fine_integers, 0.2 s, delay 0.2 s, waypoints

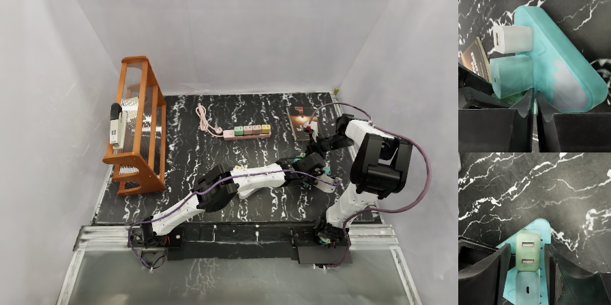R 309 -293 70, 16 70 -70, 88 -42 -22, 40. L 263 -302 55, 36 -67 -65, -70 27 -66, 0. Camera -121 9 845, 51 2 -86, 0 -100 -3
30894,-29322,7044,-21427,-12155,-7026,4017,26289,-30215,5457,13660,-24970,13088,0

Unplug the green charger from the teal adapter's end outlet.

30816,-29244,6973,-21333,-12187,-6924,3650,25907,-29763,4192,13752,-25136,12537,52
